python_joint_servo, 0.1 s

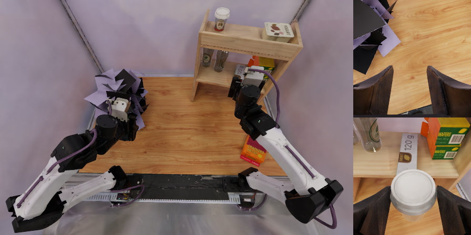R joints 26 62 61 -7 42 2, 352 -262 340, 95 -29 -11, -28 -96 8, 64. L joints -46 43 68 -60 -26 -18, 180 212 294, 83 -23 -52, -26 -97 1, 47. Camera -114 13 855, 51 2 -86, 2 -100 -1
right.servo_j([0.456, 1.088, 1.068, -0.127, 0.735, 0.027])
right.gripper.move(0.064)
left.servo_j([-0.811, 0.747, 1.187, -1.043, -0.460, -0.307])
left.gripper.move(0.047)

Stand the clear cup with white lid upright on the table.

right.servo_j([0.505, 1.066, 0.884, 0.086, 0.878, 0.067])
right.gripper.move(0.053)
